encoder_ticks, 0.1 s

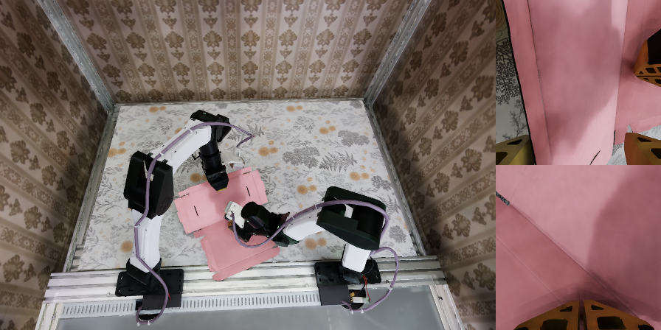R joints 64 103 33 29 1 0, 180 54 14, 34 67 -66, 89 -45 1, 0. L joints -29 120 103 -85 15 42, 288 95 108, -31 -12 -95, -89 -33 33, 48. Camera -146 25 935, 52 -3 -86, -5 -100 1
2776,3218,2423,2373,2058,2043,0,1714,3409,3217,1084,2215,2522,48

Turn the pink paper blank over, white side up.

2786,3224,2423,2336,2053,2045,0,1708,3403,3224,1052,2218,2520,47
